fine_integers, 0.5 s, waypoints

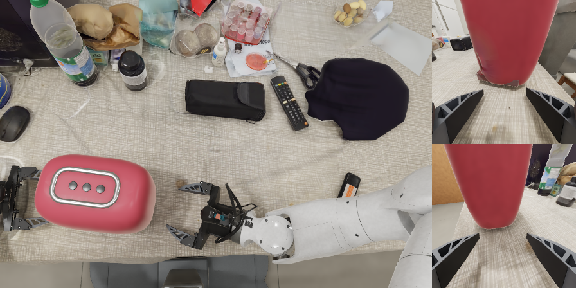R 229 12 44, 30 86 -41, 95 -33 0, 89. L 259 312 27, 3 -91 -40, -100 -3 1, 90. Camera 154 0 847, 29 -10 -95, -3 -99 10
22865,1220,4409,-17969,-12829,-11718,8866,25883,31238,2666,15405,-14845,9968,8980

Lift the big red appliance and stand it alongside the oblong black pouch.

23107,4101,1439,-17899,-12925,-11732,8974,26036,30784,784,15384,-14860,9984,8980
